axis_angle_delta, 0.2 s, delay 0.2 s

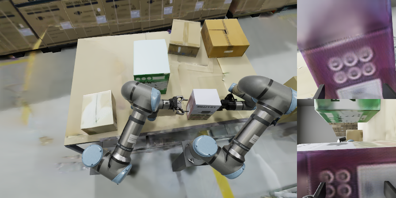R 341 -517 145, 9 100 0, -1 0 -100, 88. L 356 -332 143, -2 -97 -26, -96 9 -26, 88. Camera -160 -6 1236, 48 -2 -87, -8 -100 -3

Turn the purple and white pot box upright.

right position: -0.6 0.7 0.0; rotation: -0.11 -0.16 -0.98 0.1
left position: -0.7 -1.2 0.0; rotation: -0.37 -0.90 0.25 0.2
